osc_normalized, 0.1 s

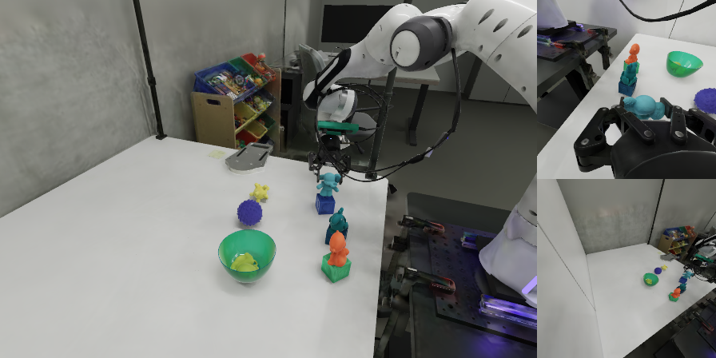R 442 -244 129, -21 84 -51, 96 27 6, 70. Camera 355 572 641, 29 -79 -53, -94 -35 0

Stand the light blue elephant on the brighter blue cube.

[0.001, 0.000, -0.017, 0.000, 0.000, 0.000, 0.32]
